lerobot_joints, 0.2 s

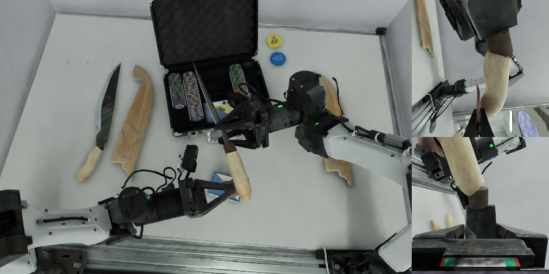R joints 34 104 59 32 -72 101, 262 -31 233, -29 96 -6, 36 17 92, 41. L joints -69 99 34 70 8 -89, 139 -37 223, 21 -97 9, -6 8 99, 4. Camera -5 7 851, 38 0 -92, 1 -100 0
{"right_j1.pos": 33.7, "right_j2.pos": 104.4, "right_j3.pos": 59.5, "right_j4.pos": 32.2, "right_j5.pos": -72.2, "right_j6.pos": 101.2, "right_grip.pos": 43, "left_j1.pos": -69.3, "left_j2.pos": 98.5, "left_j3.pos": 33.9, "left_j4.pos": 70.5, "left_j5.pos": 7.6, "left_j6.pos": -89.3, "left_grip.pos": 4}

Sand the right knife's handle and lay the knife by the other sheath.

{"right_j1.pos": 33.7, "right_j2.pos": 104.4, "right_j3.pos": 59.5, "right_j4.pos": 32.2, "right_j5.pos": -72.1, "right_j6.pos": 101.1, "right_grip.pos": 28, "left_j1.pos": -68.9, "left_j2.pos": 98.0, "left_j3.pos": 33.6, "left_j4.pos": 72.7, "left_j5.pos": 16.8, "left_j6.pos": -89.0, "left_grip.pos": 0}
